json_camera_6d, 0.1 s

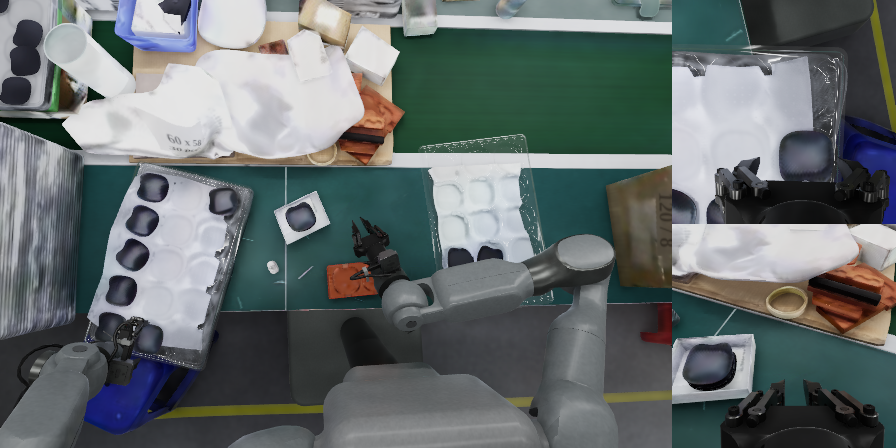R 58 -7 1029, -30 -57 77, 92 -38 8, 23. L -467 283 933, -5 9 99, -21 97 -10, 89. Camera 1128, 5 -8 -100
{"right": {"position": [0.058, -0.007, 1.029], "rotation": [-0.245, -0.730, -0.638, 0.923, -0.376, 0.076], "gripper": 0.023}, "left": {"position": [-0.467, 0.283, 0.933], "rotation": [0.977, 0.209, 0.031, -0.205, 0.974, -0.095], "gripper": 0.089}}

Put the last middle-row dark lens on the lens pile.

{"right": {"position": [0.058, -0.007, 1.029], "rotation": [-0.243, -0.730, -0.638, 0.924, -0.375, 0.077], "gripper": 0.023}, "left": {"position": [-0.473, 0.286, 0.932], "rotation": [0.978, 0.208, 0.032, -0.205, 0.975, -0.091], "gripper": 0.089}}
